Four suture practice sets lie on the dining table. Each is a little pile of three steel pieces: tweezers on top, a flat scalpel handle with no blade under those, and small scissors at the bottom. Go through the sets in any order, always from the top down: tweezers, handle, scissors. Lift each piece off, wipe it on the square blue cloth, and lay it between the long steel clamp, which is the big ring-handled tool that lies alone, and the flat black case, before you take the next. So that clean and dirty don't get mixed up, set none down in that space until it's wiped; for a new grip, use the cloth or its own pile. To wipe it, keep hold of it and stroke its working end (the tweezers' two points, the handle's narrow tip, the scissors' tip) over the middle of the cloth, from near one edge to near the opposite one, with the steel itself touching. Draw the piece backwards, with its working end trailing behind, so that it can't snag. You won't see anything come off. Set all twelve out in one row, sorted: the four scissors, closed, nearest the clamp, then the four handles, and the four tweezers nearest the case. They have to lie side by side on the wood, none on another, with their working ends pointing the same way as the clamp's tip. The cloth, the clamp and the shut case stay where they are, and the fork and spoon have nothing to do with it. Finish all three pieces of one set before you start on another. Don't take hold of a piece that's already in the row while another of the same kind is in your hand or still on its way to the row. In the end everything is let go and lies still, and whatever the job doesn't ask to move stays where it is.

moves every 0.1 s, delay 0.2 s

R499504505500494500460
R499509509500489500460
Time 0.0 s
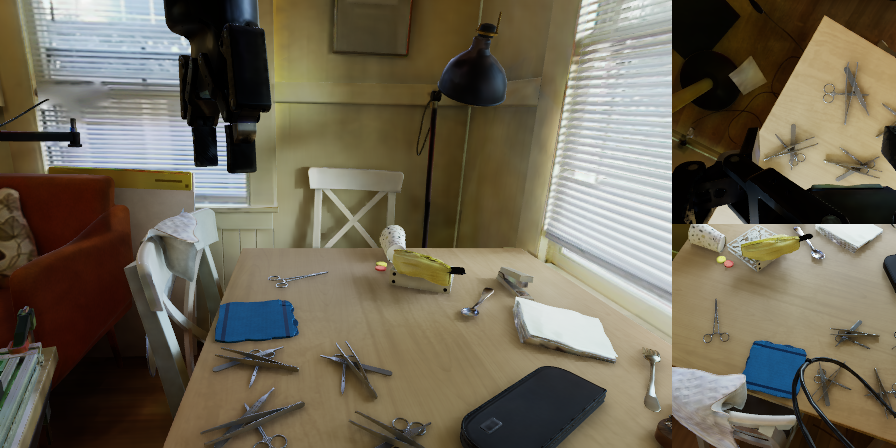C516 R475516342504600493444508583084e354438338

R498517517501481500460
R498522523501476500460
R497527528502473500470
R496530531502471500480
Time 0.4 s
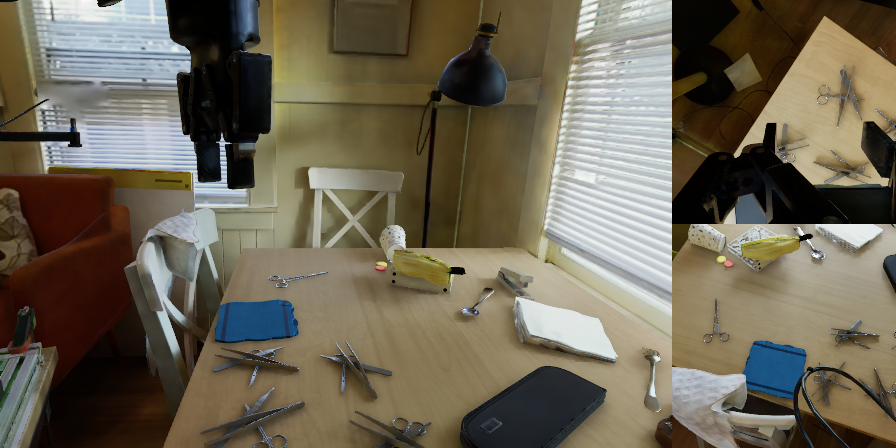C516 R475519345503600493436508577056e354438337

R496532532502471500490
R496532533502471500500
R496533533501471500500
R497533532501470500500
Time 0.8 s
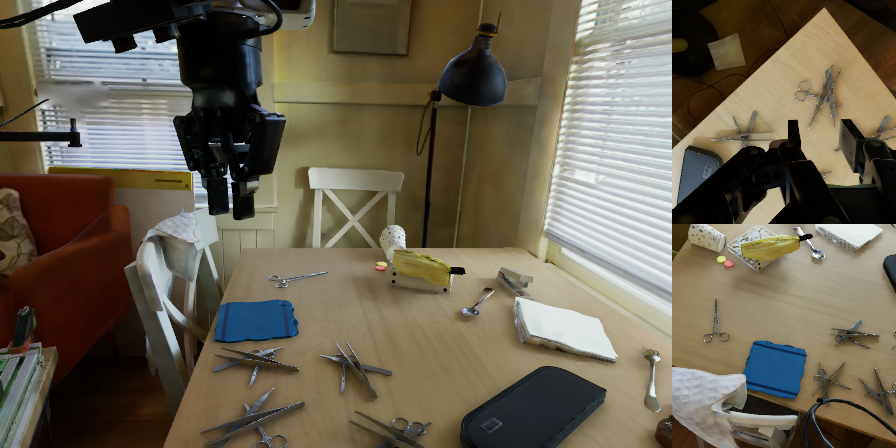C516 R474528354504600495418506557030e356438334

R497533532501470500500
R498533531501470500500
R498533531501471501500
R498533531501471501500
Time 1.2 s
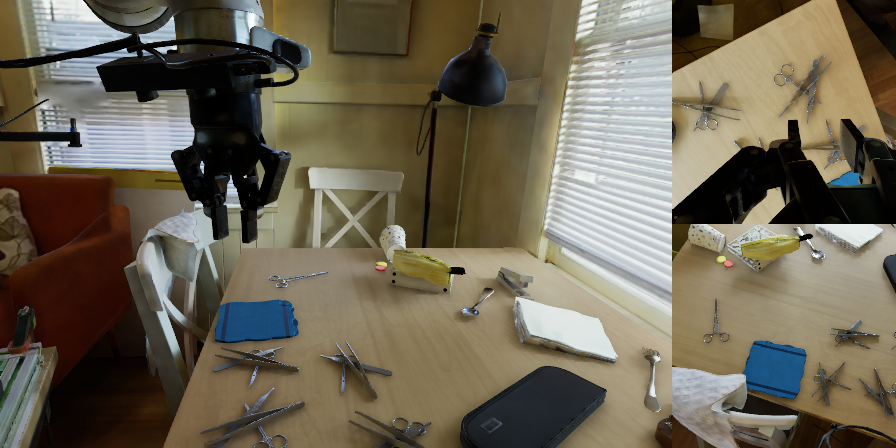C516 R472537365504600498405505531030e359438333

R499533531500471501500
R499533532500471501500
R499533532500471501500
R499533533501471501500
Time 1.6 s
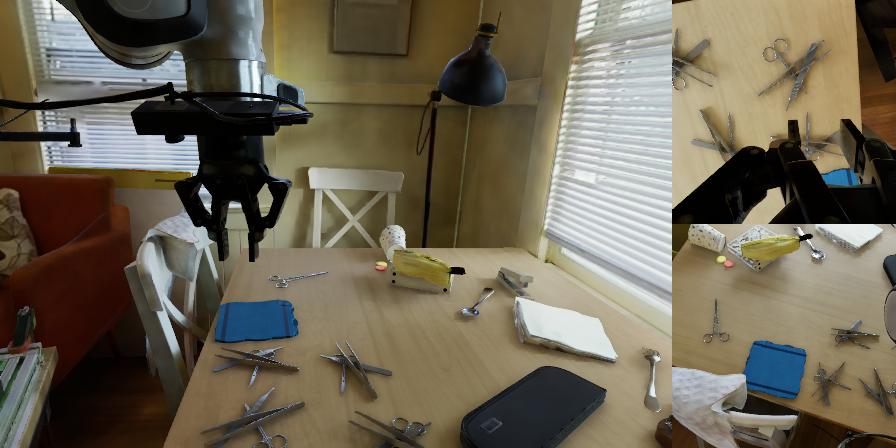C516 R471547375503600499400503503030e366436333

R499534533501471501500
R499534533501471501500
R498534534501471502500
R498534534501472502500
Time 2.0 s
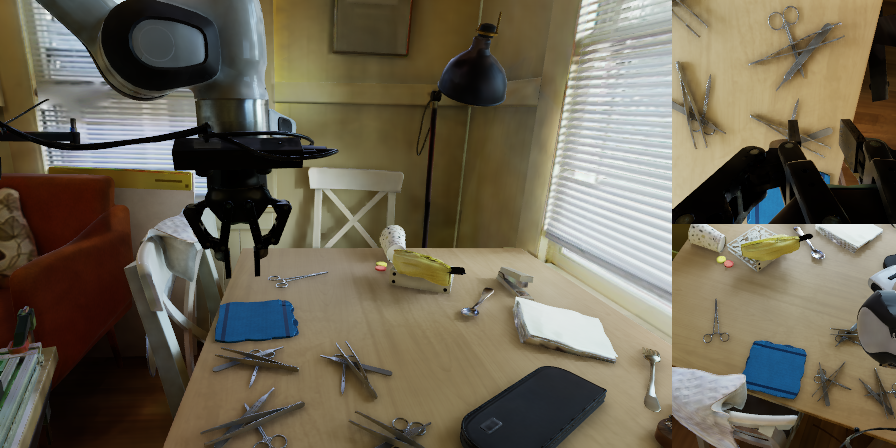C516 R469556384503600499403502474030e374434336

R499533534501472502500
R500531531501475502500
R502524524500480501500
R504520520500482501500
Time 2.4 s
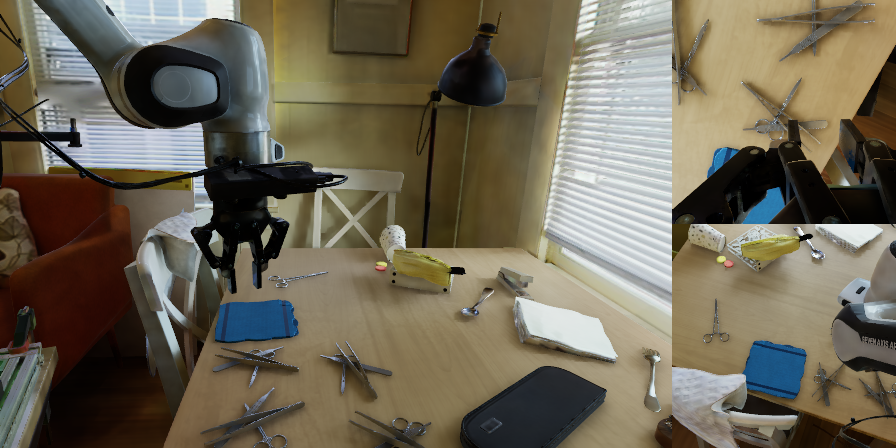C516 R467566394501600500414501448030e383433343

R506515517500484501500
R506512516501486501500
R506510514501488500500
R506508511501490500500
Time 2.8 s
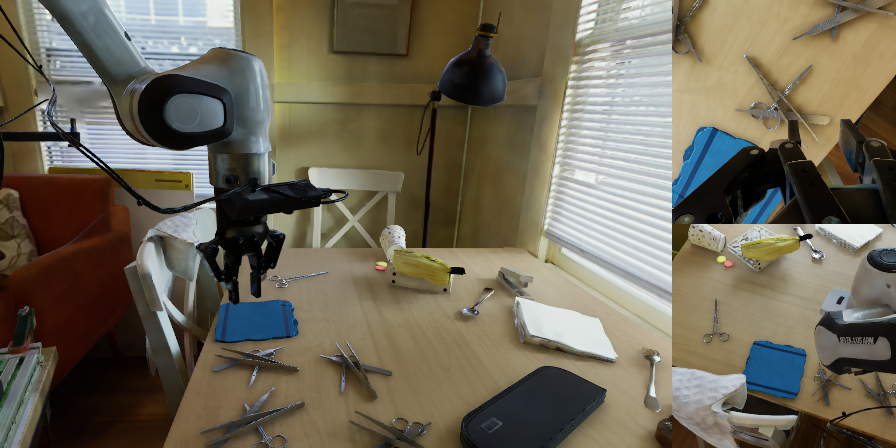C516 R466573400500600499425500434030e389433350

R505507510501491500500
R505506509501491500500
R504505510501490500500
R504506510501490501500
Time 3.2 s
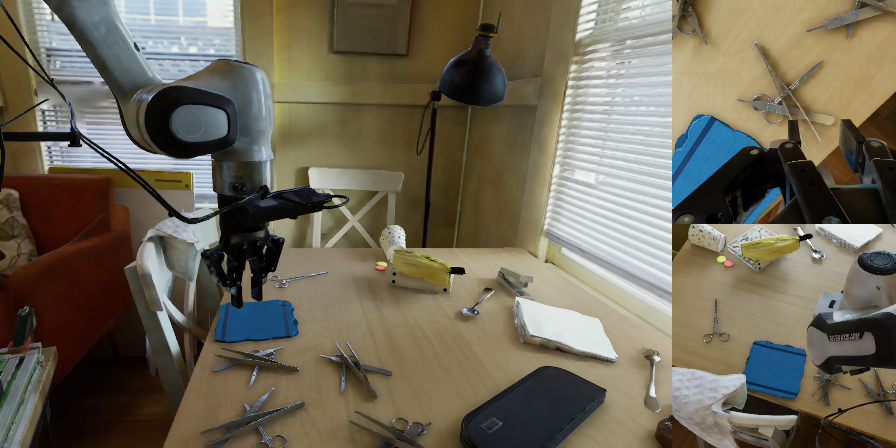C516 R466575403500600499432499426030e392433354

R504504508501492501500
R505502506501472500500
R506501504501452500500
R506499503501458500500
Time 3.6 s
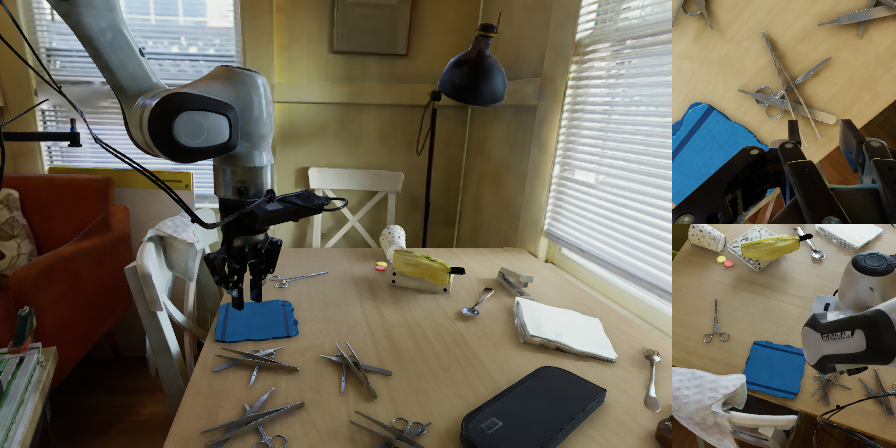C516 R466577405499600499441499420030e393434356

R505499503501473500500
R505498503501488500500
R504499503501494500500
R504499503501497500500
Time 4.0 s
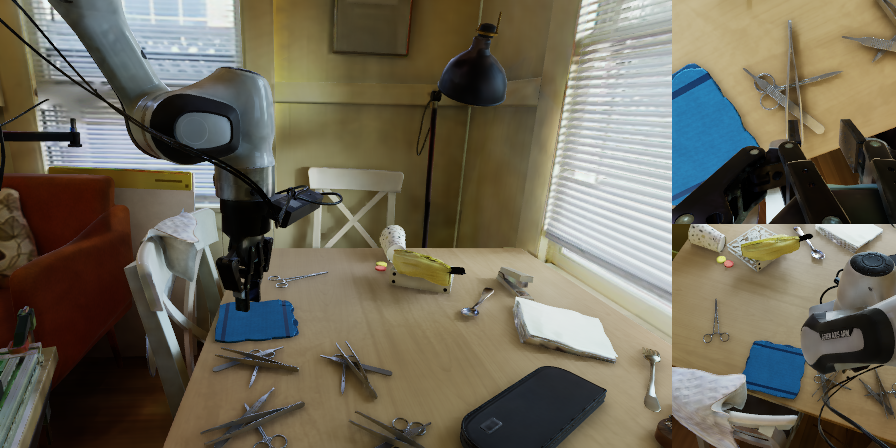C516 R466578405500600498472498404030e394434357

R504499503
R504499502
R503499502
hold
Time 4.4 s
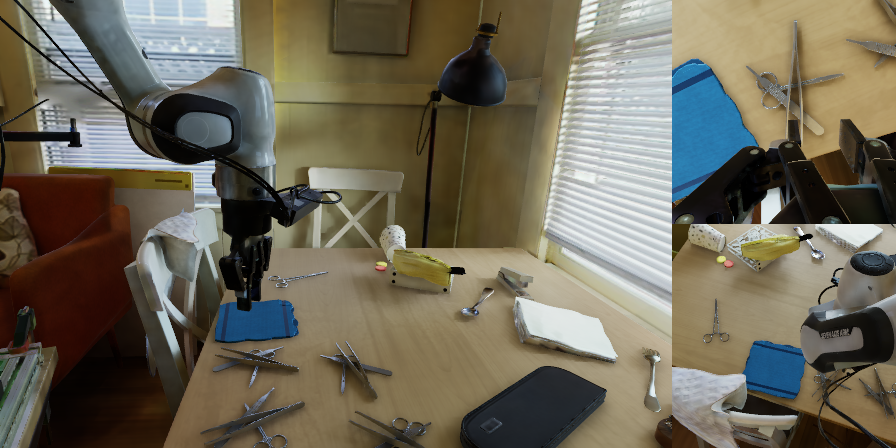C516 R467577405500600499476499403030e394434357

hold
hold
hold
hold
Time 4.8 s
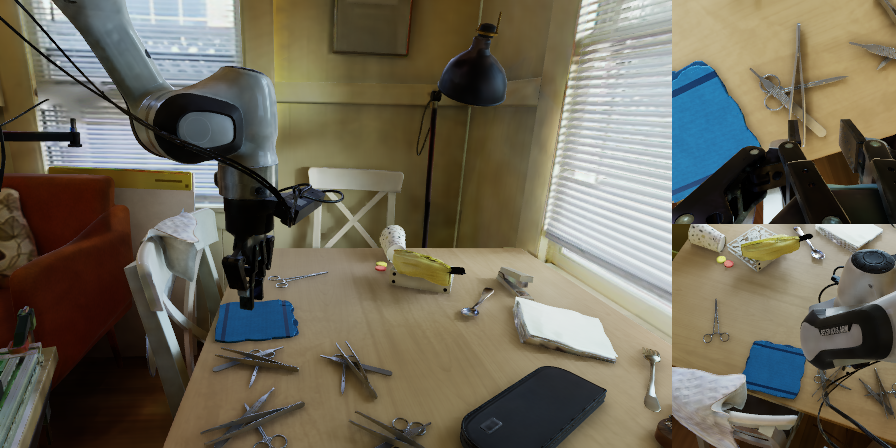C516 R468577406500600499476499403030e395434358

R507513499
R515526499
R520534498
R525541497
R527543497
R526541498
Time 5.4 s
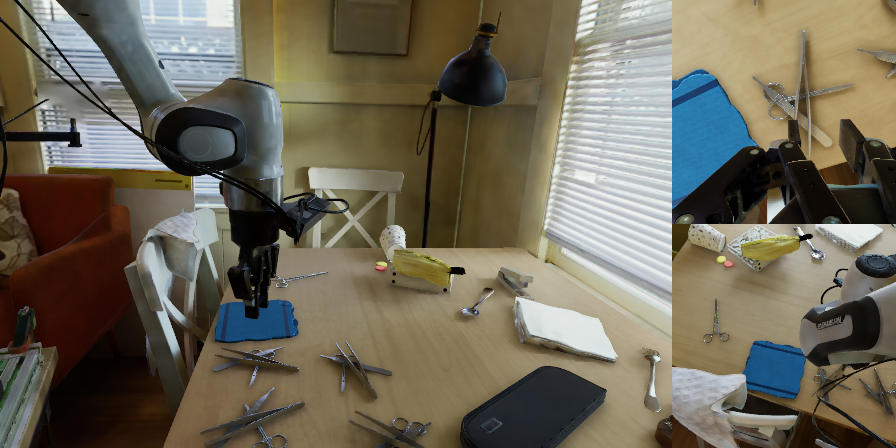C516 R470582406500600501475501403030e398436363

R520532500
R513528501
R507524501
R503521501
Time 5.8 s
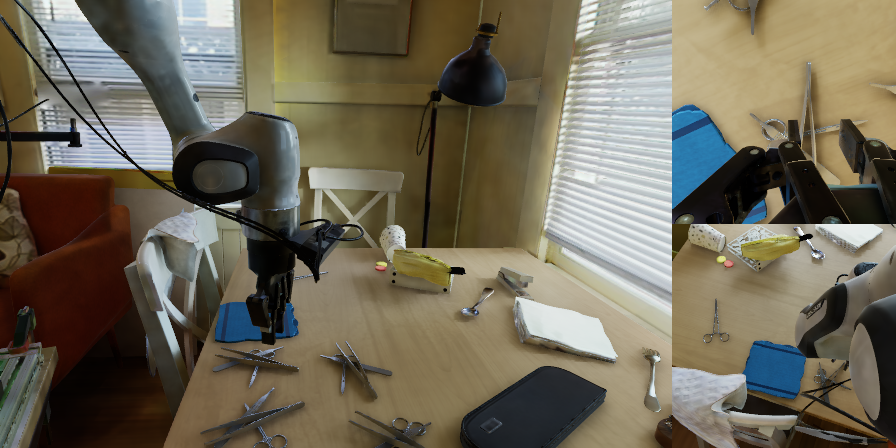C516 R477593405500600499476500403030e406441376

R501519501
R501514501
R501511501e513505498
R501510501e513504495
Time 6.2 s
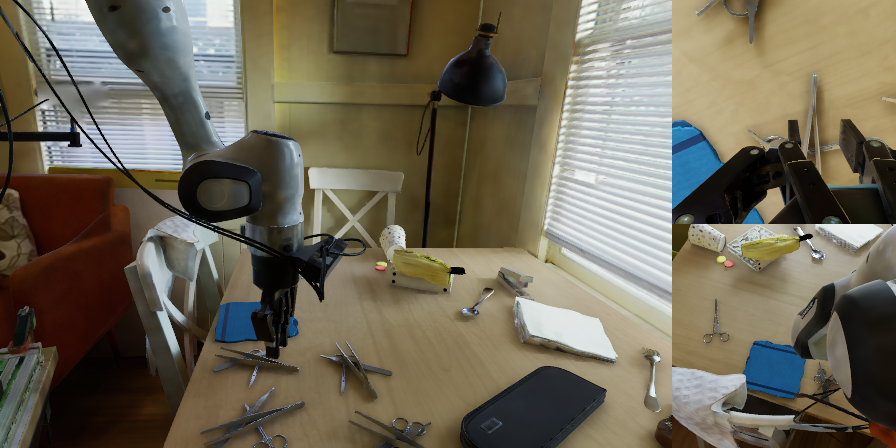C516 R478599405500600499476499403030e410444381

R500510501
R501508500
R500508500
R500508501
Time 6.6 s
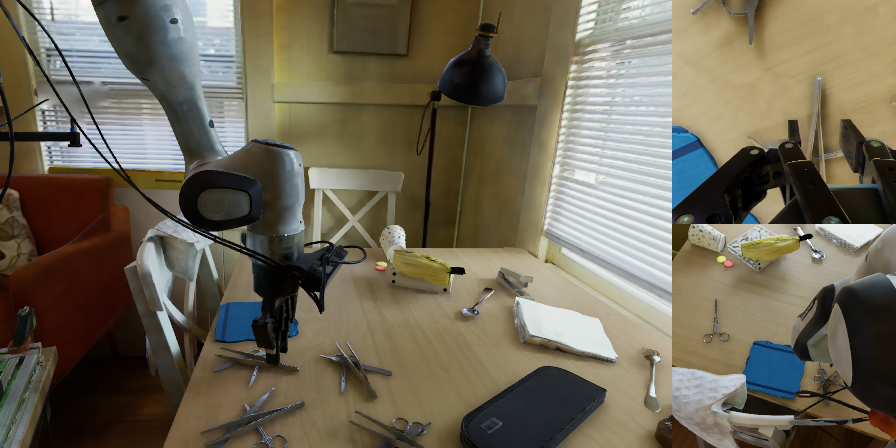C516 R478602405500600499476499403030e413446381

R500506501
R500504501
R500502501
hold
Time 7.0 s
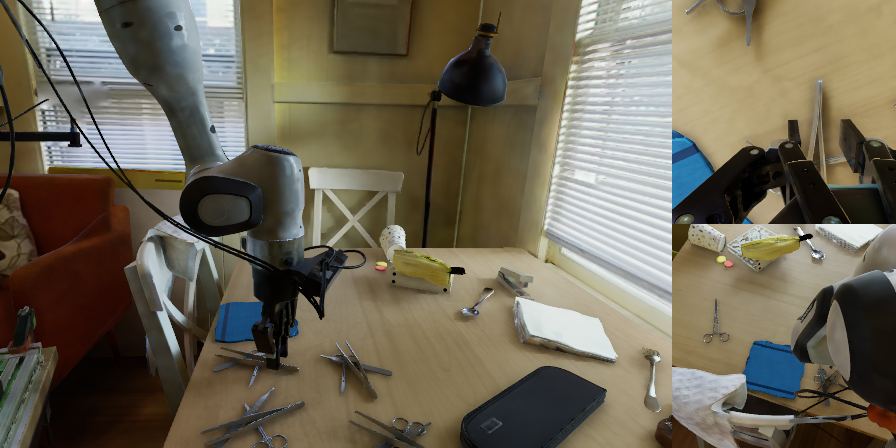C516 R478604405500600499476499403030e414446382

hold
hold
R500501499
R499502500500501500500
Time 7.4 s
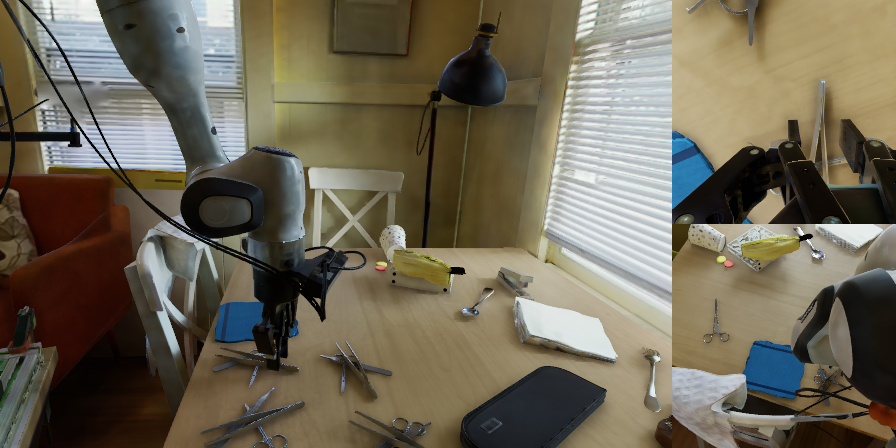C516 R478604405500600499476499403030e415447382

R499503500
R499505500
R499505500
R499506500e507503496
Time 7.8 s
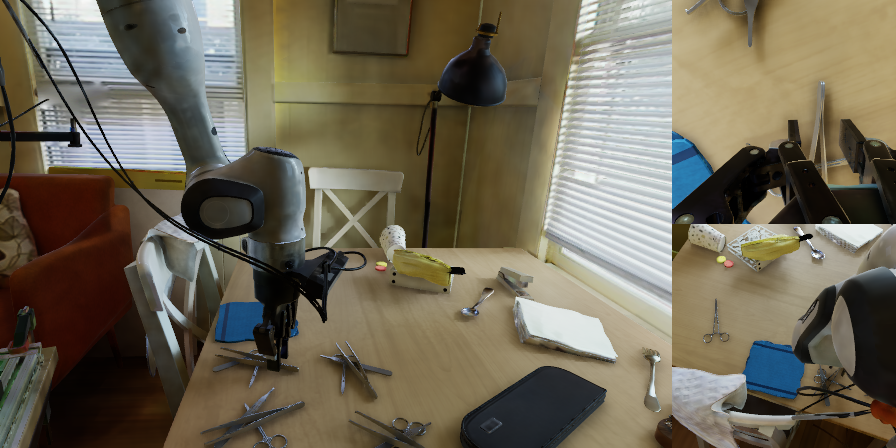C516 R478605405500600500477500403030e416447381

R499506500e508503496
R500505500
R500505499
R500505500
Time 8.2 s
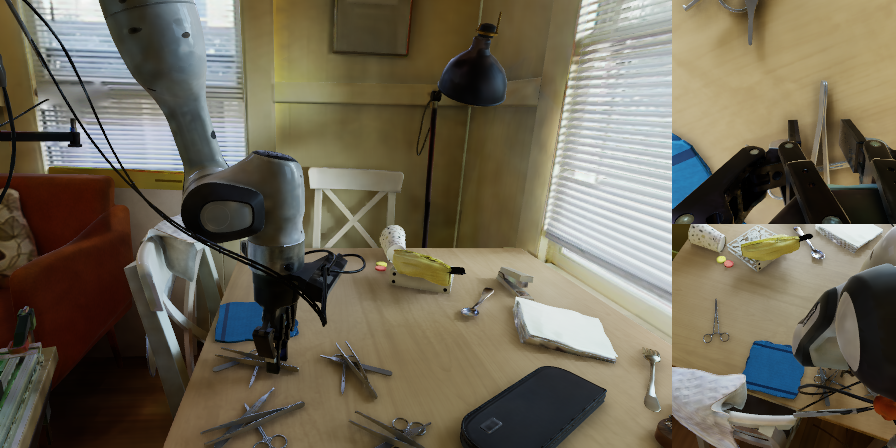C516 R478606405500600500477500403030e417448381

R499505501
R500506501
R500506501
R500507500
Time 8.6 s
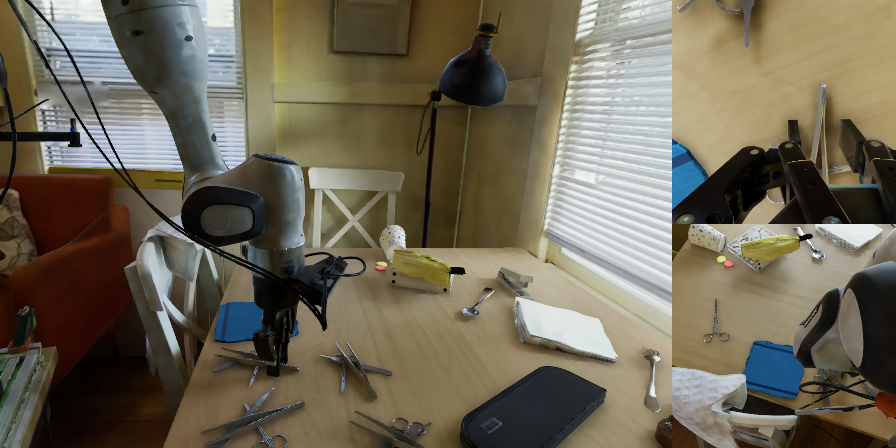C516 R478607405500600500477500403030e418448380

R499508500e508504499
R499509500e509505499
R499510499
R500500500500500500500
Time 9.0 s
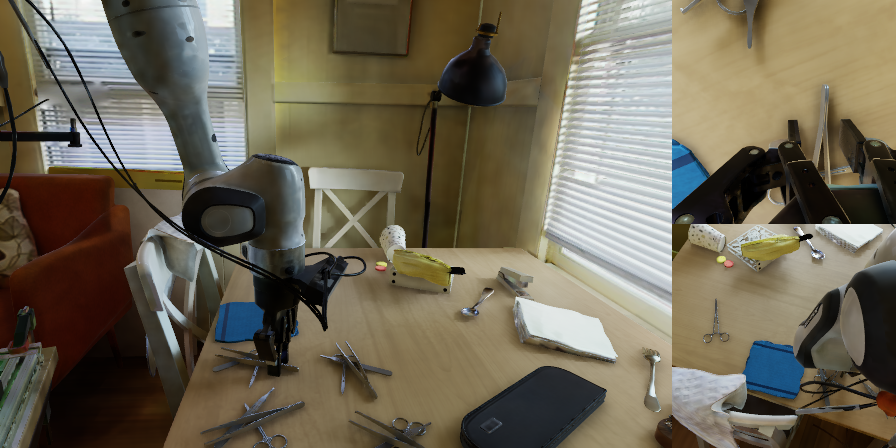C516 R478607405500600500477500403031e419448380

hold
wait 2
R500500500500500500469
R499500500500500500469
R499500500500500500472
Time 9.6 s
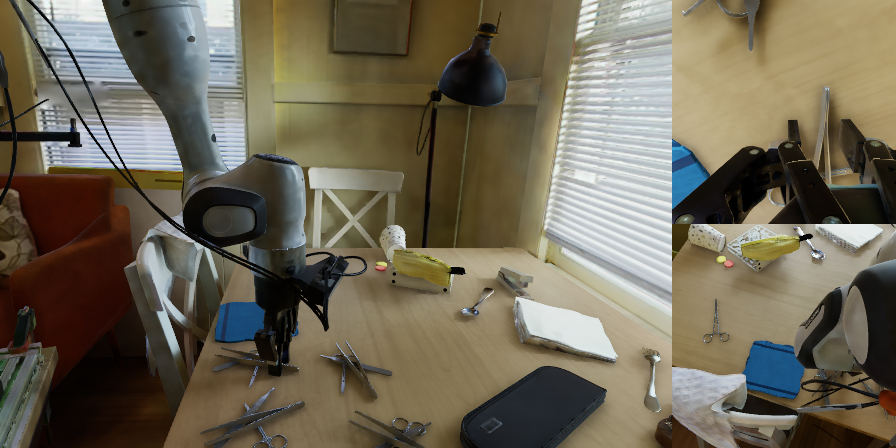C516 R479607406500600500477500403029e419448379

R499501499500500500482
R498501499500500500491
R498501499500500500491
R498501499500500500491
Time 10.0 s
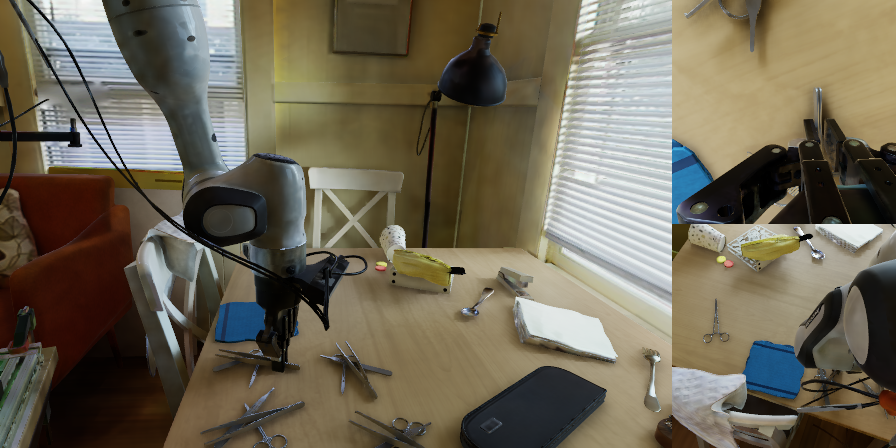C516 R479607406500600500477500403008e419448379

R499501499
R499501499
R499501499
R499501499
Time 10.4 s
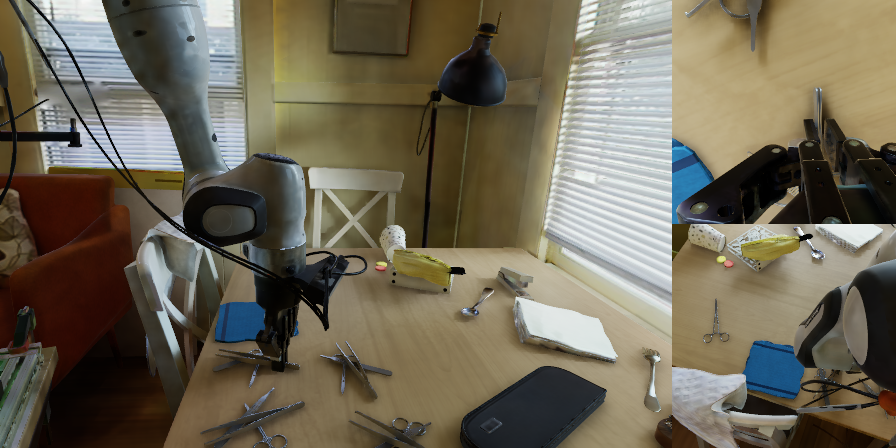C516 R479607406500600501477501403008e419448380

R499493499
R499485499
R499473499
R499461499
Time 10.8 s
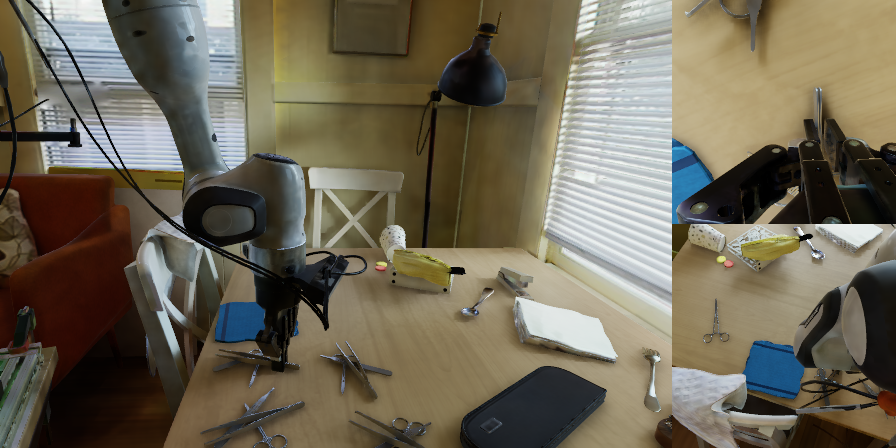C516 R479607406501600500477500403008e418448380

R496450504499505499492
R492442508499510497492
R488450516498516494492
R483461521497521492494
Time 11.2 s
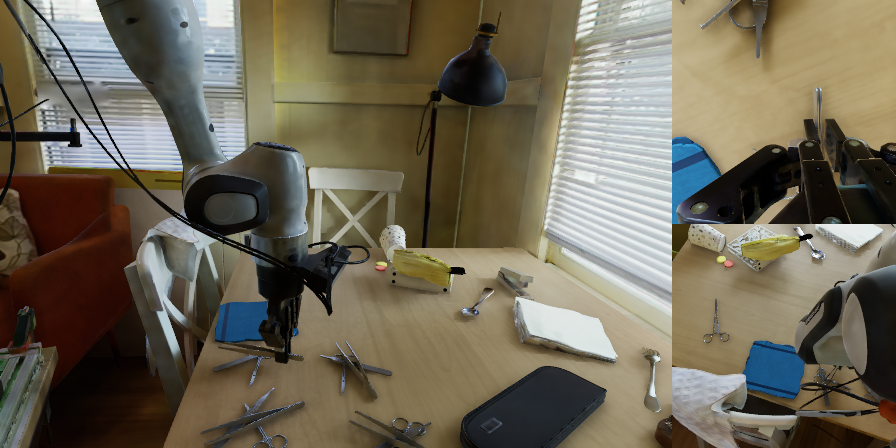C516 R481601406503600499476500403006e415445379

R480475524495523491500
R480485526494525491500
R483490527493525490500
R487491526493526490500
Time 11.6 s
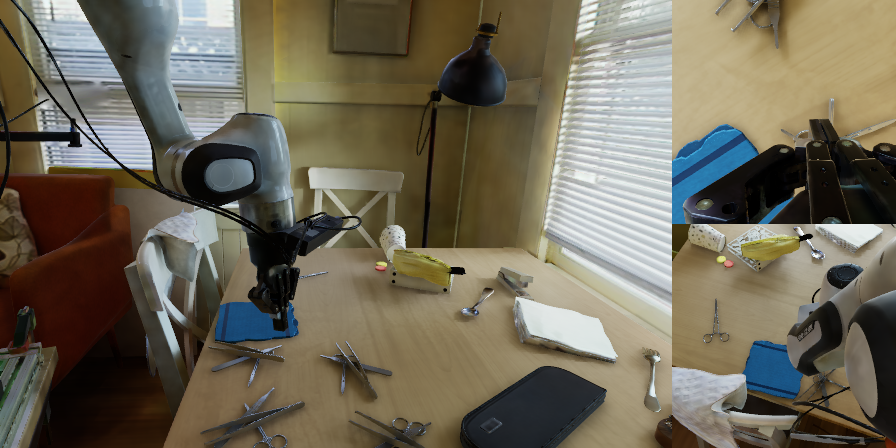C516 R478592413511599495459500409000e406441377

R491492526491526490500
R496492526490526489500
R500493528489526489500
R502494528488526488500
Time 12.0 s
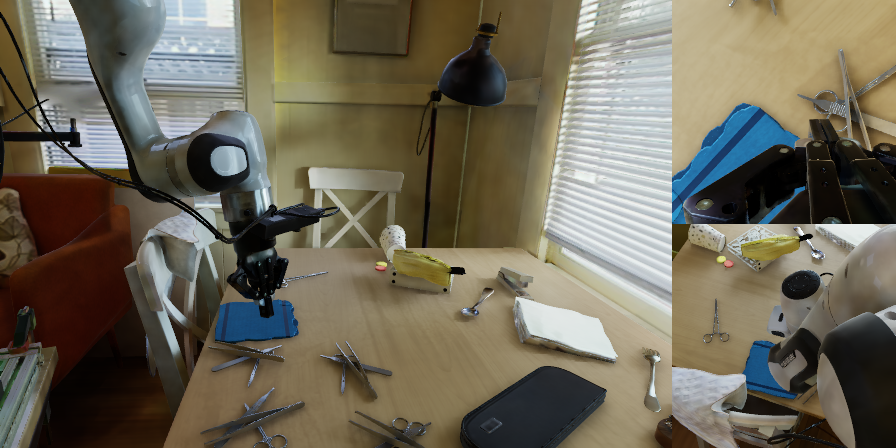C516 R470591422517598487439500421000e401441381

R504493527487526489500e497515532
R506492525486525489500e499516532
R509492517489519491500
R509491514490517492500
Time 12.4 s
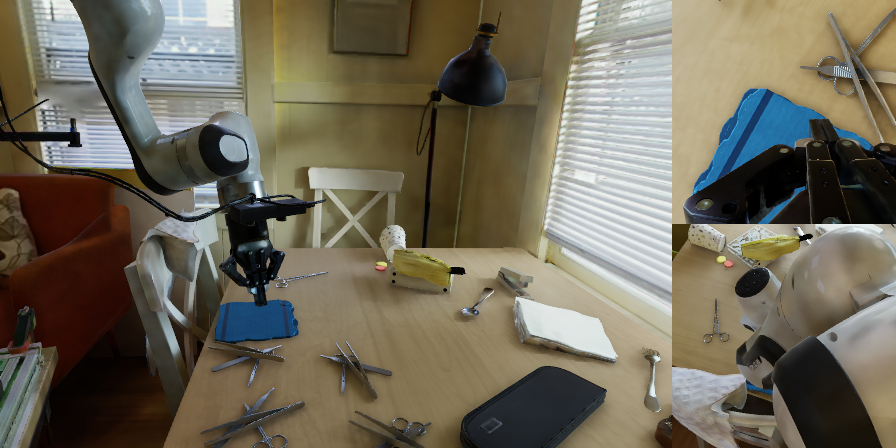C516 R466590431519594473422498437000e398443389

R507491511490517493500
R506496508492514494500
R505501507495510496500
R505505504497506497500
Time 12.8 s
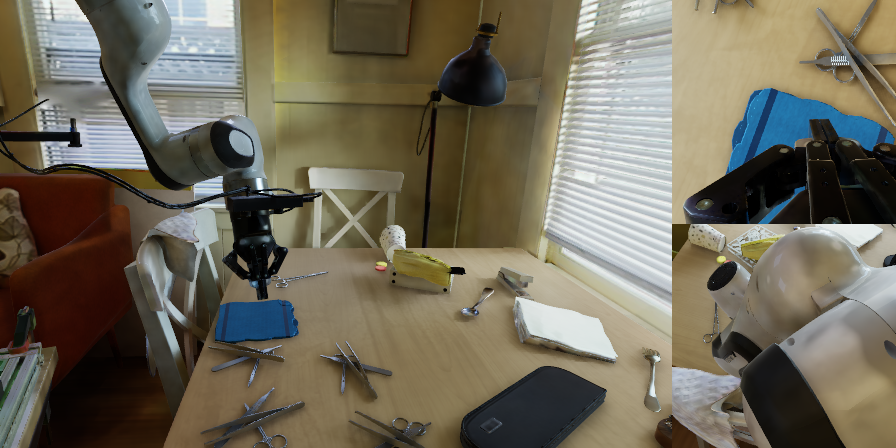C516 R467589435520590462414498450000e398447395

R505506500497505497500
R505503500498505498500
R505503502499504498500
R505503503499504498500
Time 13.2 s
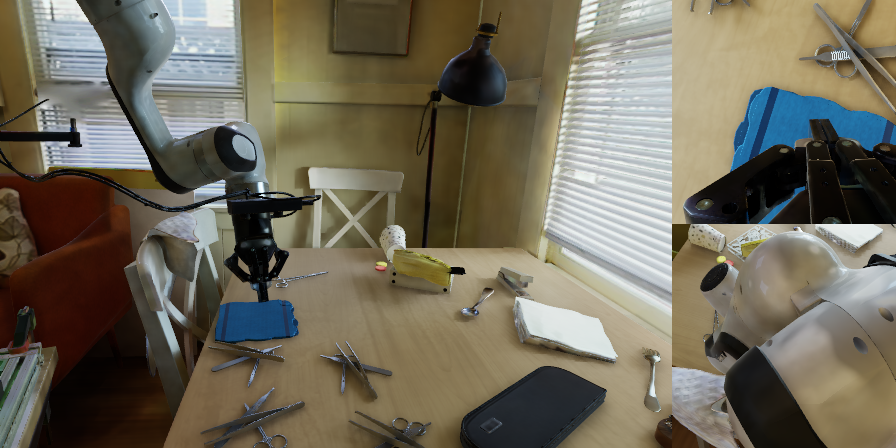C516 R467592436520589459412498453000e398449398

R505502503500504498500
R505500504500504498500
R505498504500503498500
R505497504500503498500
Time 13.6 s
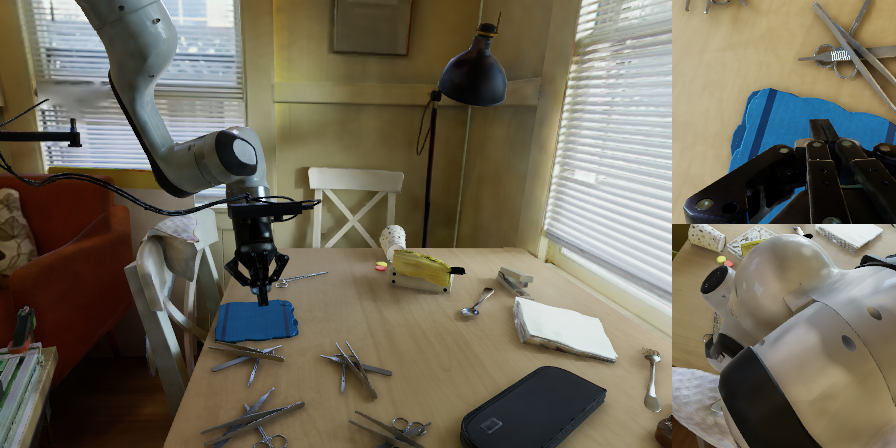C516 R467593435520589458412498453000e398451400

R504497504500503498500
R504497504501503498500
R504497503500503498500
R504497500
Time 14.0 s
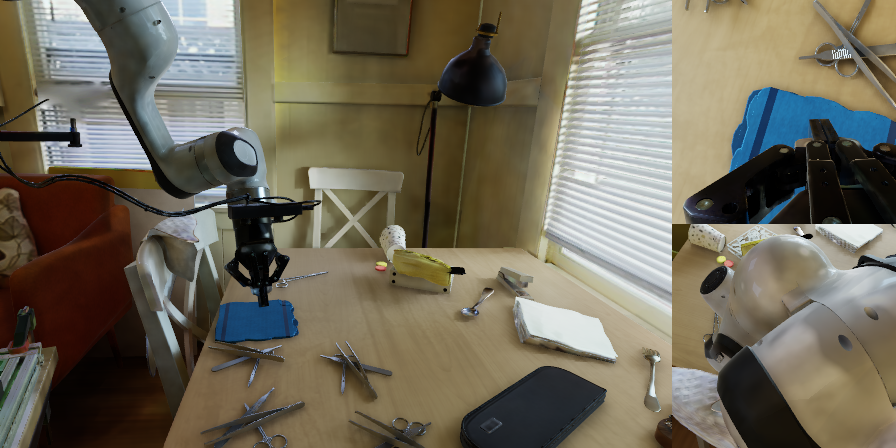C516 R467593436520589458411498454000e398451400

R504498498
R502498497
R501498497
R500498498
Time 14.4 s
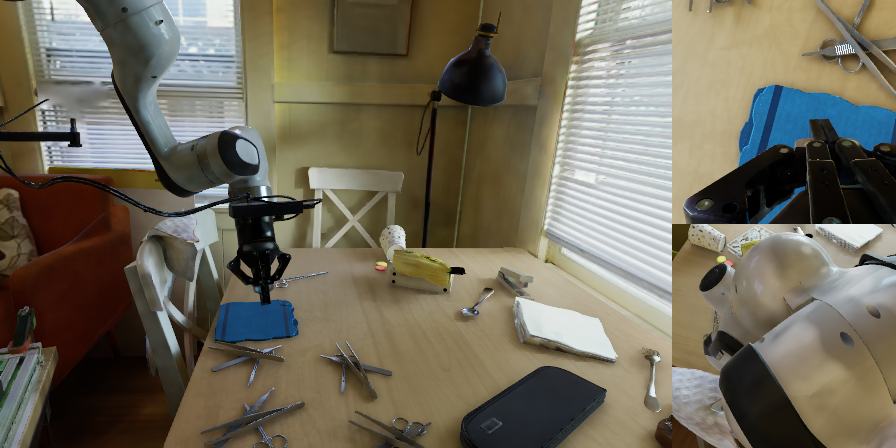C516 R468593437520589459410500457000e399451400

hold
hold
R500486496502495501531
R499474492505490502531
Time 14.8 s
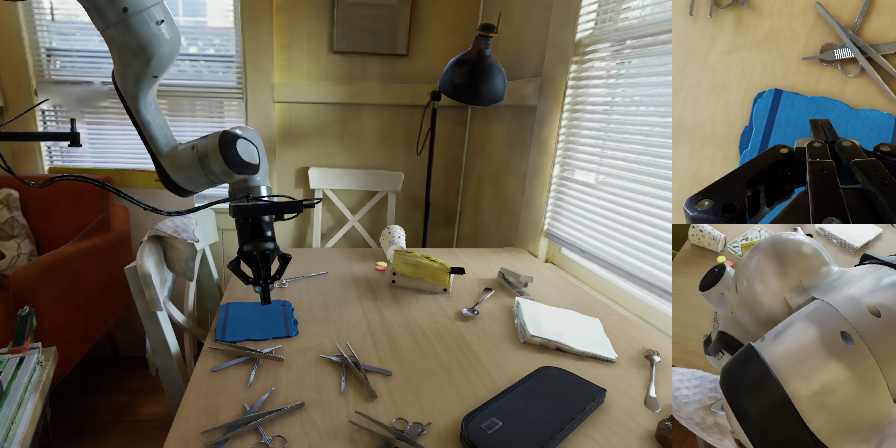C516 R468593436520588457410499456000e399451400

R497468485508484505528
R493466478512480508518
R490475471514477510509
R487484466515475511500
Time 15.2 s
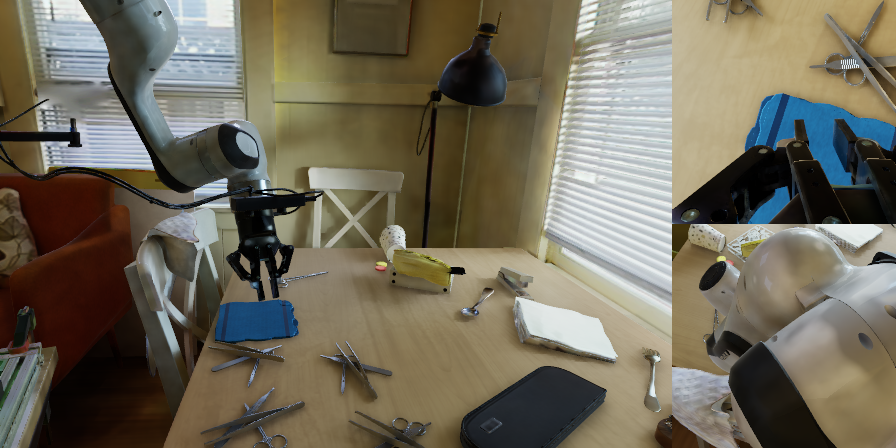C516 R470589436523589460414499449026e399448396

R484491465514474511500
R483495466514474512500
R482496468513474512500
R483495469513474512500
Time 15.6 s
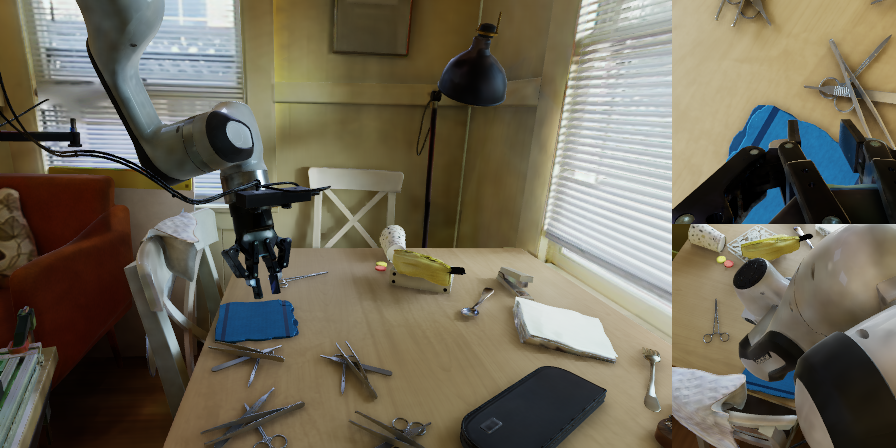C516 R470585427522594474427498432030e399441383

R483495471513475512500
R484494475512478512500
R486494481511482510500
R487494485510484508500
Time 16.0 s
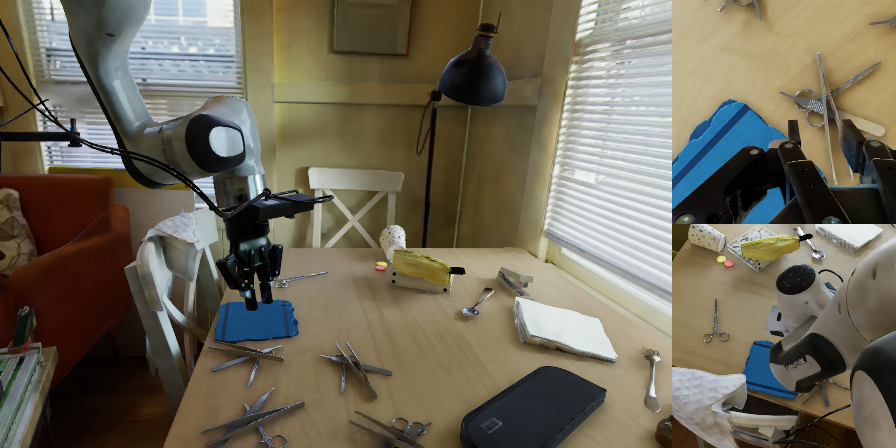C516 R468585418515598485446495416030e399438373

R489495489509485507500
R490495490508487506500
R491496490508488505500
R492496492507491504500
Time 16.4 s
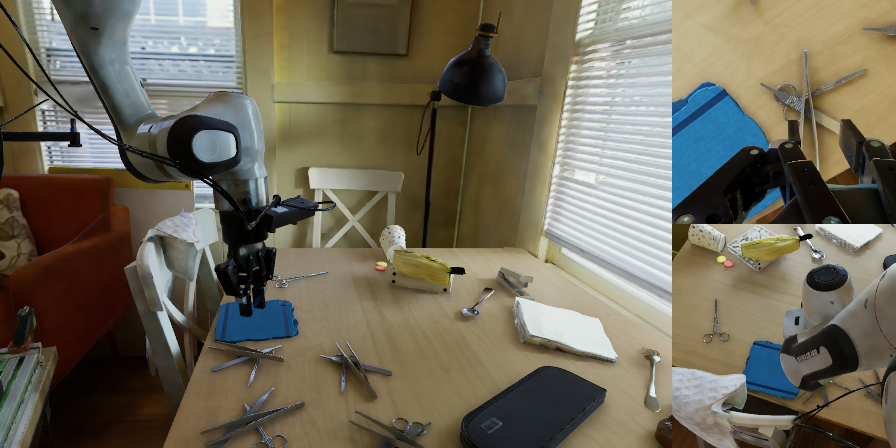C516 R466585413508599491459495409030e398436368

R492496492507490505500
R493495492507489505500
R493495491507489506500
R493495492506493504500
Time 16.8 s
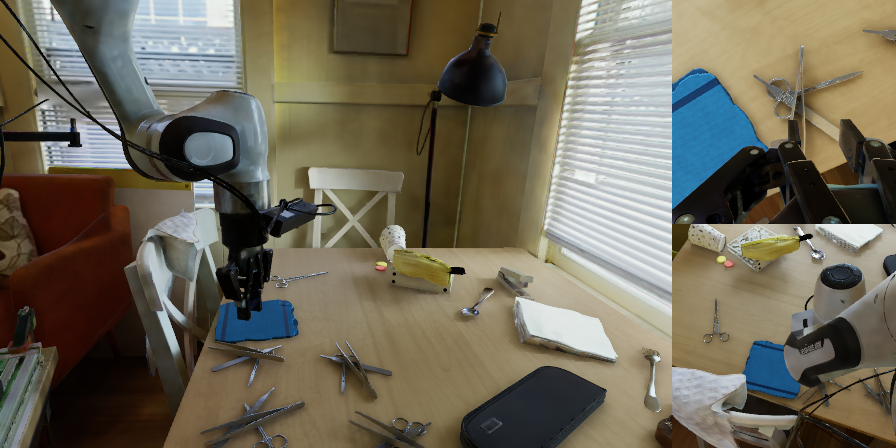C516 R466585410504600494468495405030e398436366

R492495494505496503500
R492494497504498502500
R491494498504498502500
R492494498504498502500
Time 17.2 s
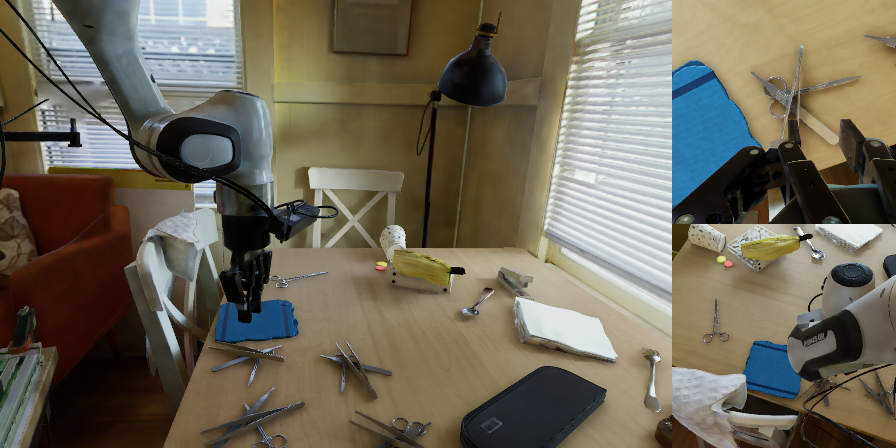C516 R466585409502600496474496403030e398436366

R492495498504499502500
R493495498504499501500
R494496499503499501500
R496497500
